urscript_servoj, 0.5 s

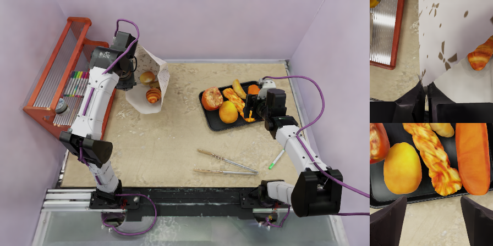R joints 4 70 46 -13 -3 1, 352 -275 152, 79 9 -61, 8 -100 -5, 72. L joints -17 103 124 -85 -20 -20, 363 243 294, 49 20 -85, 17 -98 -13, 4. Camera -155 24 977, 47 -1 -88, -1 -100 0
servoj([0.0625, 1.2177, 0.8091, -0.2307, -0.0470, 0.0241]) # right
rq_move(60) # right
servoj([-0.2945, 1.7921, 2.1696, -1.4840, -0.3408, -0.3487]) # left
rq_move(244) # left

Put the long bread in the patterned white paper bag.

servoj([-0.1579, 1.3260, 0.7657, -0.0751, -0.2721, -0.1612]) # right
rq_move(255) # left
